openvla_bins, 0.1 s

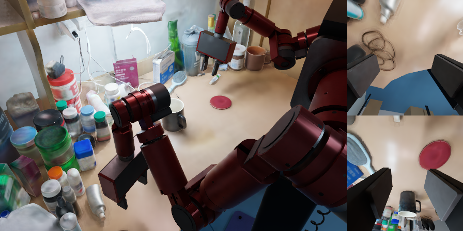R 153 -195 1222, -18 83 54, 76 46 -46, 43. L -109 201 762, 0 74 67, 52 -57 64, 77. Camera 798, 0 -75 -66

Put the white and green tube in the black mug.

137 124 144 136 131 119 142 128 128 128 128 128 128 253
